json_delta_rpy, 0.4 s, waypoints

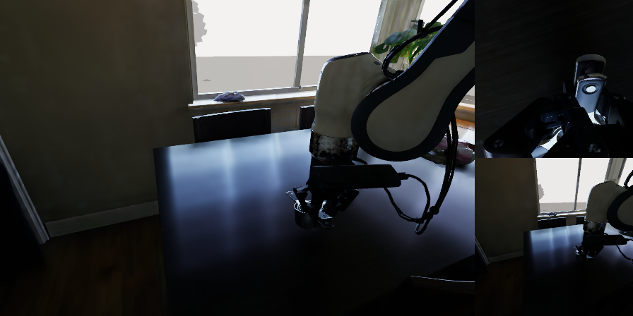R 482 149 84, -2 -2 -100, 43 90 -3, 26. Camera 208 516 444, 79 -43 -44, -47 -88 1

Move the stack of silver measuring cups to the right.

{"arm": {"position": {"x": 1.4, "y": -76.6, "z": 5.3}, "rotation": {"roll": 0.0, "pitch": -1.7, "yaw": -14.0}, "grip": 0.00}}
